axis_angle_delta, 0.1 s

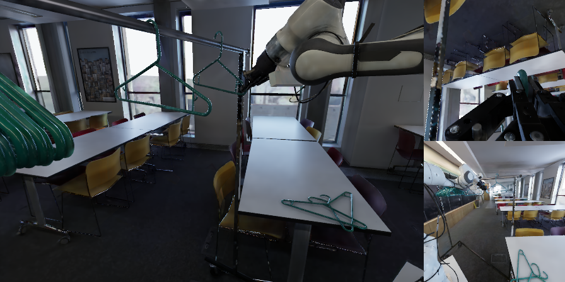R 623 180 689, 79 0 -62, 1 100 2, 10. Camera 48 703 732, 80 -53 -30, -55 -83 -1

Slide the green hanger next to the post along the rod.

position: -4.8 5.0 -0.8; rotation: -0.12 0.13 0.98 8.7; gripper: 0.0
